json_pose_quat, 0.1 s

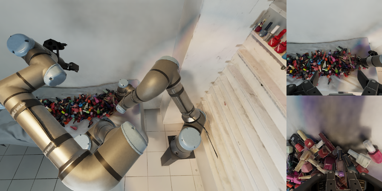R 465 158 133, 11 25 -96, -69 -68 -26, 21. L 370 366 628, 49 2 -87, -2 -100 -3, 87. Camera -188 -29 1145, 57 -4 -82, -6 -100 0
{"right": {"position": [0.465, 0.158, 0.133], "rotation": [0.140, -0.915, 0.378, -0.004], "gripper": 0.021}, "left": {"position": [0.370, 0.366, 0.628], "rotation": [0.014, -0.967, 0.014, -0.255], "gripper": 0.087}}

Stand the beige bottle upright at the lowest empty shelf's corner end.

{"right": {"position": [0.472, 0.150, 0.127], "rotation": [0.139, -0.917, 0.375, 0.001]}}
